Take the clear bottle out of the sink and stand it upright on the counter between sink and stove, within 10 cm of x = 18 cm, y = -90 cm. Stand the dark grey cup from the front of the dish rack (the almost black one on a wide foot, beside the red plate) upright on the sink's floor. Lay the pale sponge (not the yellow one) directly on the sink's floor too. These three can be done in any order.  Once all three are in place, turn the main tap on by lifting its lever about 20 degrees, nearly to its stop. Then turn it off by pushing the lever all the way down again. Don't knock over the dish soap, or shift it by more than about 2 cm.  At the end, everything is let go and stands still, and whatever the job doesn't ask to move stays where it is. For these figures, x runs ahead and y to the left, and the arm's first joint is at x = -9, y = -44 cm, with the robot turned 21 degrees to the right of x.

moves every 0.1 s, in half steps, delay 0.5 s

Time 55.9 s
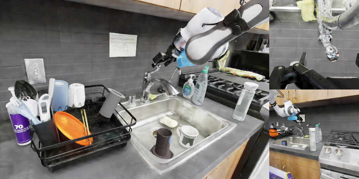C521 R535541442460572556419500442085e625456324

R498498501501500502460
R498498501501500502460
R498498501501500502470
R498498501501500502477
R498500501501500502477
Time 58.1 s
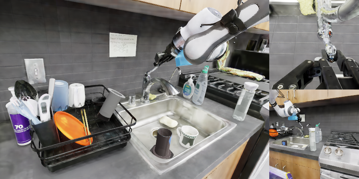C521 R533538445457569559419499441023e624457325

R481484529507500503490
R486490522
R493496514
R499502506
R503504501
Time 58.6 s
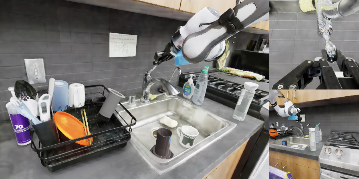C521 R532537446456567559419499441023e623457326

R505506497
R505508497
R505508497
R511512488496500498490
R517518479494500494490
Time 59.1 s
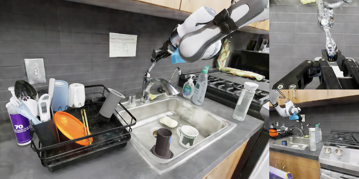C521 R529534450455565561419500441023e621458327

R523524473491500494490
R527530465490500492490
R534538458487500492490
R539544450485500488490
R543552445484500487490
R547560437481500486490
R551566435482502488490
R551572432482502488490
R551576432482502488490
R551578432485502488490
R548578435486502490490
R547578437487502492490
R543574442487502492490
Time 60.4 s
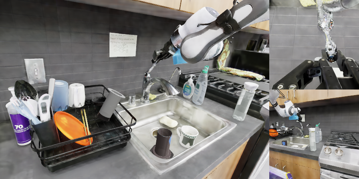C521 R531536447456566560419500441023e622457326

R539570447487502492490
R534562453487502492490
R530554458488502493490
R530554458488502493490
R530554458488502493490
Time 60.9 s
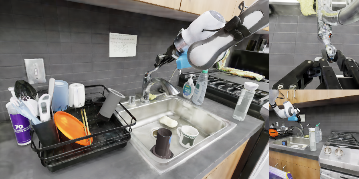C521 R535541442457568560419500441023e625456325

R530554458488502493490
R530554458487502492490
R530554458487502492490
R530554458487502492490
R530554458487502492537
R530554458487502492537
R530552458487502492536
R524534465491502494528
R520486472493502497519
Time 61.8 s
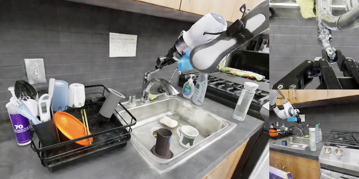C521 R536542441457568559419500441023e625456325

R518444476497502499511
R518408473
R518390469
R517392467
R515400468
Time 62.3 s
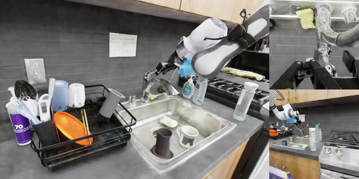C521 R539550437459572556419500441058e626456323

R509432474
R503460483
R498482489
R496494493
R496496493
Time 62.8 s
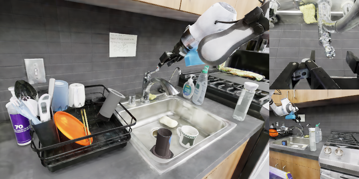C521 R542534434460572557418500443060e633454316

R496496493
R497494495
R499494498
R503492501
R503494501
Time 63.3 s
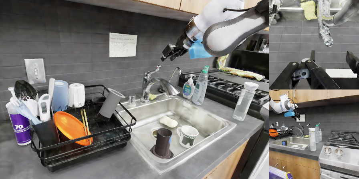C521 R543530433460572557418500443060e637454312

R501496502
hold
hold
hold
hold
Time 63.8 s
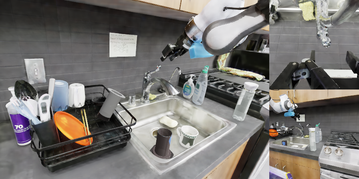C521 R542529432459572556419500441060e638454312

hold
hold
hold
hold
hold
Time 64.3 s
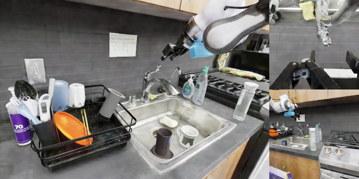C521 R542529432459572556419500441060e638454312

hold
hold
hold
hold
hold
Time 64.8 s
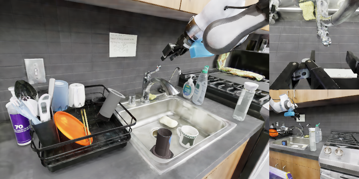C521 R542529432459572556419500441060e638454312

done
